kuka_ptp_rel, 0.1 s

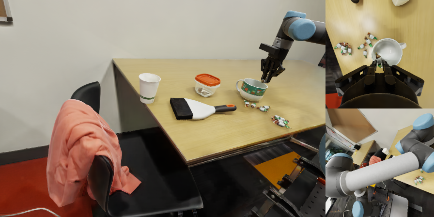R joints -234 -52 80 -119 -90 -123, 528 -489 129, 0 0 -100, 94 -35 0, 18. Camera 191 536 421, 60 -61 -51, -63 -76 16

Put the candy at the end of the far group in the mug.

PTP_REL {A1 0.36, A2 0.54, A3 -0.59, A4 0.05, A5 0.00, A6 0.36}
GRIP(0.0)
